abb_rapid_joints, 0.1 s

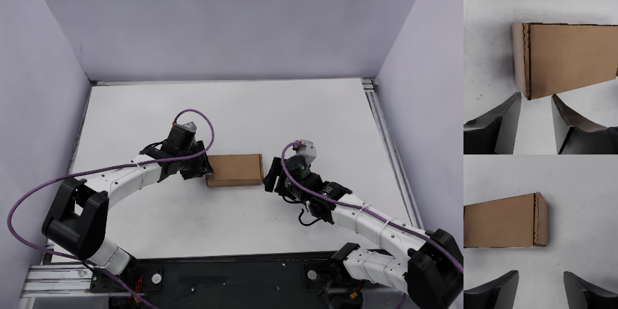R joints 38 62 34 -14 14 41, 253 -131 109, 72 26 -64, 0 -93 -38, 53. L joints -30 89 54 -19 5 -41, 306 86 84, 47 -37 -80, 3 -90 44, 35. Camera -176 -4 969, 52 0 -85, -2 -100 -1
T_ROB_R: MoveAbsJ [37.9,62.0,34.2,-13.9,13.8,41.2], vmax, fine, tool0;
T_ROB_R: g_MoveTo 52.6;
T_ROB_L: MoveAbsJ [-30.3,89.3,54.4,-18.7,4.8,-40.5], vmax, fine, tool0;
T_ROB_L: g_MoveTo 34.6;

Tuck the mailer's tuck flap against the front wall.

T_ROB_R: MoveAbsJ [37.3,58.5,35.2,-21.1,13.4,39.8], vmax, fine, tool0;
T_ROB_R: g_MoveTo 53.4;
T_ROB_L: MoveAbsJ [-28.7,80.1,50.4,-17.8,1.9,-38.7], vmax, fine, tool0;
T_ROB_L: g_MoveTo 53.3;
